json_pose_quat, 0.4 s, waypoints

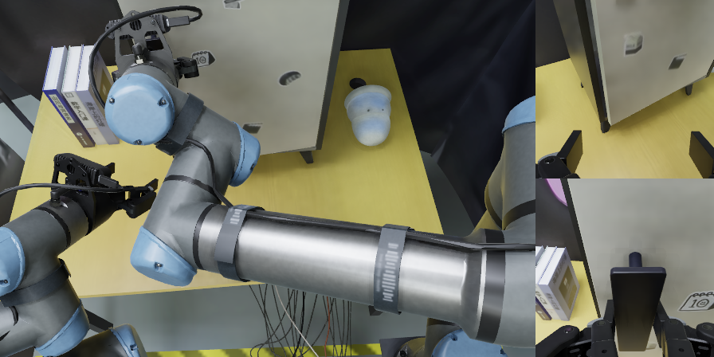R 517 118 535, 81 11 -58, 13 -99 0, 33. L 372 186 401, 74 -36 -57, -44 -90 0, 88. Camera -33 -44 1088, 48 -2 -87, -6 -100 -1
{"right": {"position": [0.517, 0.118, 0.535], "rotation": [0.030, -0.886, -0.060, -0.459], "gripper": 0.033}, "left": {"position": [0.372, 0.186, 0.401], "rotation": [0.103, 0.864, -0.199, 0.451], "gripper": 0.088}}

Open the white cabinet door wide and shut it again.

{"right": {"position": [0.541, 0.122, 0.535], "rotation": [0.011, -0.886, -0.023, -0.462], "gripper": 0.000}}
